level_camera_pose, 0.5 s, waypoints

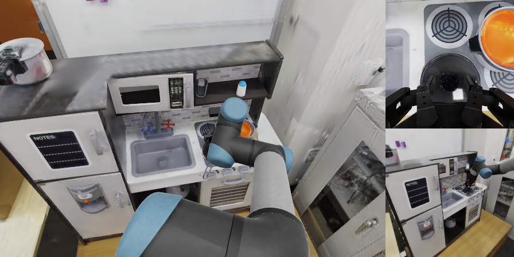R 109 734 630, -6 93 37, 99 0 14, 46. Camera 815, 1 72 69, 100 -1 0
R527684407494593537599500514046

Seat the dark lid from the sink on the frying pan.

R530662393495593537599500514085
